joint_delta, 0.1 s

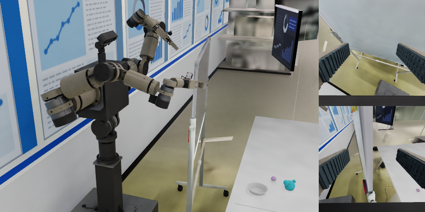R joints 23 96 78 38 90 82 -102, 538 -45 542, 13 96 -27, 99 -14 -2, 75. L joints -87 53 159 106 35 136 -110, 284 456 614, 64 31 -70, 43 -90 -1, 75. Camera 935 -1682 1036, -32 88 -34, 94 34 0

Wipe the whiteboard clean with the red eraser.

done
